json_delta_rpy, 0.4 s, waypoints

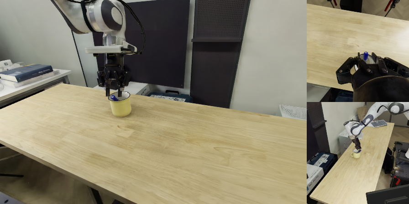R 579 32 113, -41 -5 -91, -10 100 -1, 51. Camera 87 -340 391, 81 33 -48, 34 -94 -7

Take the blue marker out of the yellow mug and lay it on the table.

{"arm": {"position": {"x": -2.1, "y": 1.7, "z": -5.3}, "rotation": {"roll": 0.5, "pitch": -1.8, "yaw": -0.1}}}
